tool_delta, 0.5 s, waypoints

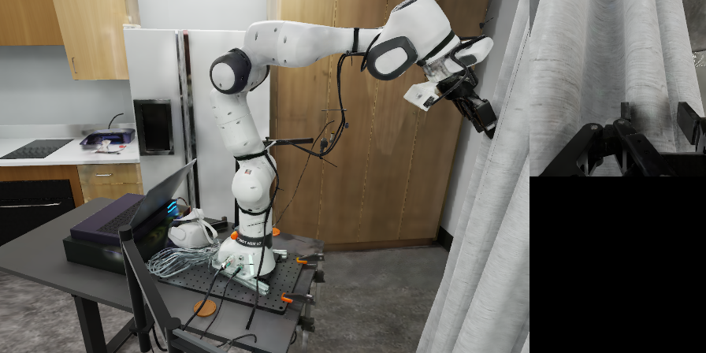R 514 187 764, 62 78 -6, 12 -1 99, 49. Camera 769, 0 37 93, 100 0 0

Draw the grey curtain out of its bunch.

R510594494500498500496
